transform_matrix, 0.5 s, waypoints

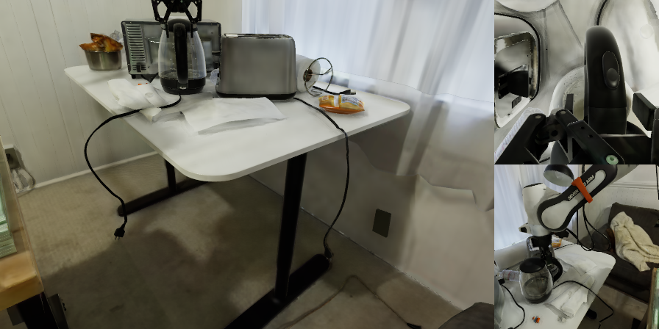R 581 238 182, 1 -2 -100, -88 47 -1, 66. Camera 117 -645 273, 57 67 -47, 77 -63 3
matrix: -0.473 -0.881 0.008 0.581 -0.881 0.473 -0.015 0.238 0.010 -0.014 -1.000 0.182; gripper: 0.066

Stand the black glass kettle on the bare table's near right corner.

matrix: -0.495 -0.868 0.036 0.581 -0.869 0.495 -0.006 0.234 -0.012 -0.034 -0.999 0.176; gripper: 0.067
